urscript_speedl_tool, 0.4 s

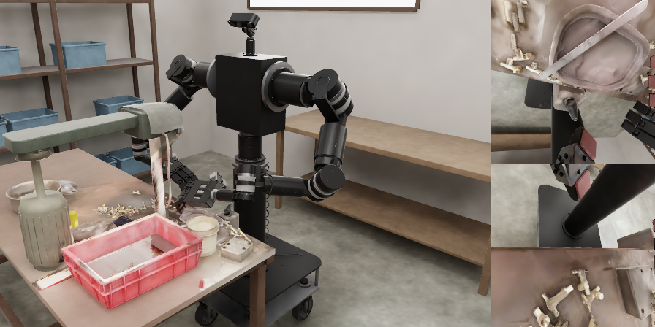R -303 854 2019, 96 19 23, 10 50 -86, 117, tips -37 84 168, 64 209 226, 63 236 200, 60 255 168. L -141 790 1708, 12 -4 99, 64 -76 -11, 117, tips -31 -93 164, 52 -217 211, 47 -242 185, 46 -260 153. Base. Camera 924, 0 34 94, 100 0 0

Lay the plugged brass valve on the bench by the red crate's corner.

speedl(in_tool([0.002, -0.010, -0.005, 0.08, -0.02, 0.03]), a=5) # right
rq_move(0) # right
set_thumb([0.000, 0.000, 0.000]) # right
set_index([0.000, 0.000, 0.000]) # right
set_middle([0.000, 0.000, 0.000]) # right
set_ring([0.000, 0.000, 0.000]) # right
speedl(in_tool([0.000, 0.000, 0.000, 0.00, 0.00, 0.00]), a=5) # left
rq_move(11) # left
set_thumb([0.000, 0.000, 0.000]) # left
set_index([0.000, 0.000, 0.000]) # left
set_middle([0.000, 0.000, 0.000]) # left
set_ring([0.000, 0.000, 0.000]) # left
set_base([0.000, 0.000, 0.000])
